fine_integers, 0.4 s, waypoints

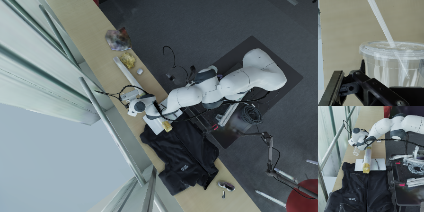R 697 -422 49, 7 -50 -86, -98 11 -14, 83. Camera 700 -8 1102, -16 -23 -96, -82 57 0
69651,-42195,4896,18158,-21066,6344,8289

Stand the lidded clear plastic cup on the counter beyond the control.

69744,-41856,5267,18090,-21023,6508,8272
